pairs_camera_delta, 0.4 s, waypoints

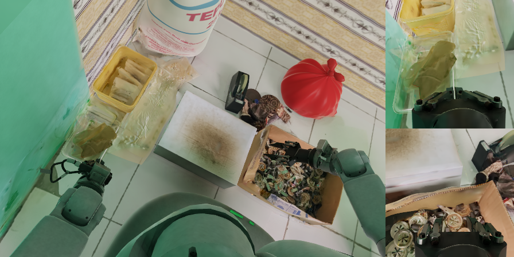R 291 82 1108, -67 -9 74, 55 -74 40, 45. L -292 99 913, -16 -26 95, 82 49 28, 2. Camera 1034, 26 -30 -92

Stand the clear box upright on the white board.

R: position x=+0 y=+0 z=+0 grip=+1 | L: position x=+67 y=-22 z=-66 rotation rx=+0.0 ry=+0.5 rz=+0.3 grip=-2
